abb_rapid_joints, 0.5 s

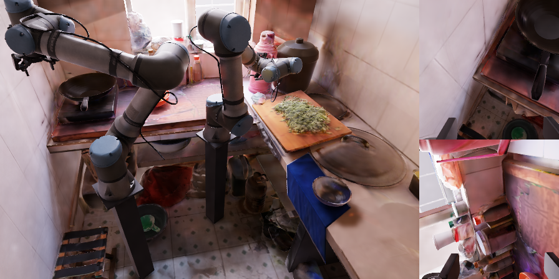R joints -183 -80 -138 -48 160 20, 98 -632 258, 93 -9 -36, -31 31 -90, 87. L joints -45 -54 -110 -86 72 41, 374 345 416, 48 0 -88, 0 -100 0, 88. Camera -824 473 846, 60 -51 -62, -65 -76 0
T_ROB_R: MoveAbsJ [-183.0,-79.8,-138.0,-48.2,160.2,20.2], vmax, fine, tool0;
T_ROB_R: g_MoveTo 87.0;
T_ROB_L: MoveAbsJ [-45.3,-53.8,-110.0,-85.5,72.0,40.9], vmax, fine, tool0;
T_ROB_L: g_MoveTo 87.6;

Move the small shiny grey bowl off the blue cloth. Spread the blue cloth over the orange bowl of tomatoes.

T_ROB_R: MoveAbsJ [-214.3,-93.2,-142.9,-37.3,181.8,15.1], vmax, fine, tool0;
T_ROB_R: g_MoveTo 87.6;
